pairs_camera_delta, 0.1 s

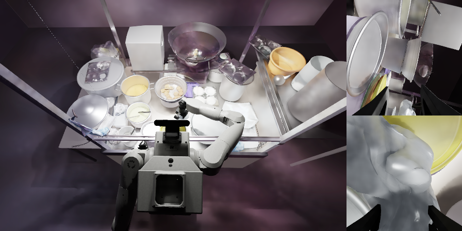R 75 10 1473, -6 57 82, -81 -51 29, 51. L -262 236 1412, 3 -79 61, -19 -60 -77, 38. Camera 1553, -2 -49 -87

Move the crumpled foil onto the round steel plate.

R: position x=-34 y=+9 z=+0 rotation rx=-0.2 ry=-1.6 rz=-2.6 grip=-5 | L: position x=+0 y=+0 z=+0 rotation rx=+0.0 ry=-0.1 rz=+0.0 grip=+1
